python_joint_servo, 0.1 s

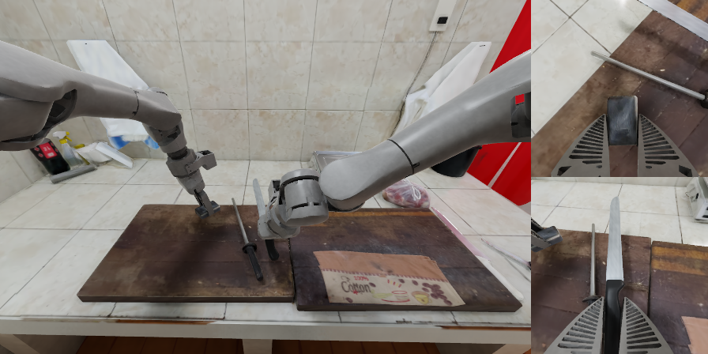R joints 61 -29 -129 -130 147 17 -56, 514 16 144, 53 15 -84, 17 -98 -7, 28. L joints -59 29 136 -62 -82 46 -40, 651 241 128, 14 -16 -98, -74 -67 0, 50. Base. Camera 54 28 643, 84 0 -54, 0 -100 0
right.servo_j([1.057, -0.500, -2.252, -2.266, 2.568, 0.293, -0.974])
right.gripper.move(0.028)
left.servo_j([-1.031, 0.509, 2.381, -1.088, -1.428, 0.795, -0.690])
left.gripper.move(0.050)
base.move(0.000, 0.000, 0.000)

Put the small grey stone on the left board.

right.servo_j([1.048, -0.472, -2.239, -2.301, 2.638, 0.333, -1.059])
right.gripper.move(0.000)
left.gripper.move(0.009)
base.move(0.000, 0.000, 0.001)
